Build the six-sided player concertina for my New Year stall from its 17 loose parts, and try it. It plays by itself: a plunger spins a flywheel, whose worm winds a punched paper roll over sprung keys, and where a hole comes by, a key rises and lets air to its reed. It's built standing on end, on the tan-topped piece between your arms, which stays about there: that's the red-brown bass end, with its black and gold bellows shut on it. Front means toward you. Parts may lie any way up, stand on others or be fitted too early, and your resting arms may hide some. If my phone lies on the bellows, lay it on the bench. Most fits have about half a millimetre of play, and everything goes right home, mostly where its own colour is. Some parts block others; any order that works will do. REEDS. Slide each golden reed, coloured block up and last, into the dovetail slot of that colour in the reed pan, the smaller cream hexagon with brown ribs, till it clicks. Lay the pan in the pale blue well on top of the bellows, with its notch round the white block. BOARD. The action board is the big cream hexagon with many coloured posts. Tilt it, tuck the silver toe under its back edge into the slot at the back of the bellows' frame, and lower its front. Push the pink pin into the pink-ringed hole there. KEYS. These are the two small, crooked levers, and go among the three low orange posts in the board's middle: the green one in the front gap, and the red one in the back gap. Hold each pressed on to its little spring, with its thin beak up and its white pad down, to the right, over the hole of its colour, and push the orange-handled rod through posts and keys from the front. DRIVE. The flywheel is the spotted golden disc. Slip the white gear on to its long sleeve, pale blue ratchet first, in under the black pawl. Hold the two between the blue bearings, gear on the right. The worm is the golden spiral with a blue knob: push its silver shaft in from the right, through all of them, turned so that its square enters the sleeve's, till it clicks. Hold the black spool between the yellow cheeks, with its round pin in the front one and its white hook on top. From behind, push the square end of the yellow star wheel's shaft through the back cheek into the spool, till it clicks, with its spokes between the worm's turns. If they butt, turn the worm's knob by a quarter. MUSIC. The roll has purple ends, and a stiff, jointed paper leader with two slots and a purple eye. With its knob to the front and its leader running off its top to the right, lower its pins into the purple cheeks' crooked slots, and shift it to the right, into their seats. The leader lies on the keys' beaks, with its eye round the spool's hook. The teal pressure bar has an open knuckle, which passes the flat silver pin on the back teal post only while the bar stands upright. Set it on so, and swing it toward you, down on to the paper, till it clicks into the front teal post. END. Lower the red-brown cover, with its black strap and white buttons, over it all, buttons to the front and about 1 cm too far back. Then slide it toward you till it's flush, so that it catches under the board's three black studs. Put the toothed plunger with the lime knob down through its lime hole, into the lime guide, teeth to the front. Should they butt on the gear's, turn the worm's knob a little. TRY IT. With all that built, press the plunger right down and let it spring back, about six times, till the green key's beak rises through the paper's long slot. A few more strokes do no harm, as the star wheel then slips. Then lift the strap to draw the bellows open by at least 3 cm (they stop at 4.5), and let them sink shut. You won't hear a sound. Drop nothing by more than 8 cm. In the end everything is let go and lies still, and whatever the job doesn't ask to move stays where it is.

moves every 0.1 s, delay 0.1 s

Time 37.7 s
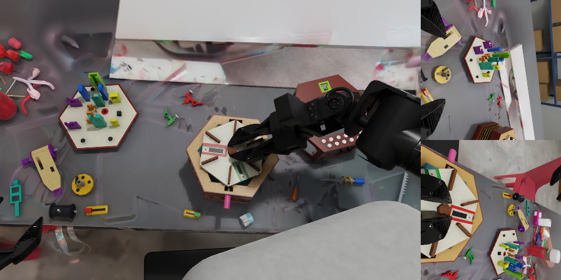C572 R511692309423563490486499599020e619625257 L406684279538548579591499458093e442640167

L523460496509513491500
L524458498509514491500
L524455499509514492500e481491499
L525453500509514492500e478489499
